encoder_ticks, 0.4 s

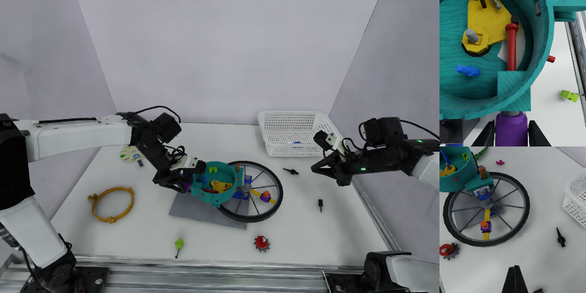R joints 5 61 51 -45 -35 -39, 256 -279 212, 42 62 -67, 83 -56 0, 0. L joints -39 96 74 -52 25 57, 234 117 142, -8 -48 -87, -99 17 0, 27. Camera -174 11 666, 75 0 -66, 2 -100 2
2106,2738,2633,1531,1647,1604,0,1601,3142,2895,1453,2336,2694,27

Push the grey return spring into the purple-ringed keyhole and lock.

2106,2738,2633,1531,1647,1604,0,1586,3153,2900,1467,2332,2678,0
